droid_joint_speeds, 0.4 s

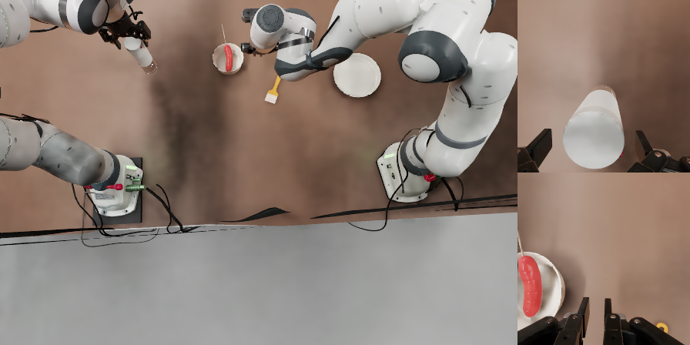R joints 50 27 2 -116 -31 155 76, 416 -10 87, 30 9 -95, 4 -100 -8, 19. L joints -30 -9 14 -148 5 139 -22, 416 416 162, -1 1 -100, 6 -100 -2, 88. Camera -214 14 1116, 17 -1 -98, -5 -100 0

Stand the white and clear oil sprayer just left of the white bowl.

[-0.33, -0.26, 0.11, -0.46, 0.21, 0.28, -0.40, 0.79, 0.00, 0.06, 0.00, -0.01, -0.04, 0.06, 0.04, 0.00]
